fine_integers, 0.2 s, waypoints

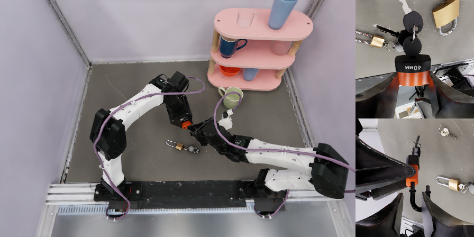R 221 -21 165, 77 40 -50, -32 -44 -84, 28. L 261 6 150, 2 -34 -94, 22 -92 34, 43. Camera -171 15 975, 48 3 -88, -1 -100 -4
22121,-2139,16519,-20023,9097,-7875,2845,26055,609,15011,27760,3116,-235,4265

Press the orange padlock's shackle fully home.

21246,-841,16106,-20332,8723,-7531,2933,26178,605,14921,27735,3106,-209,0
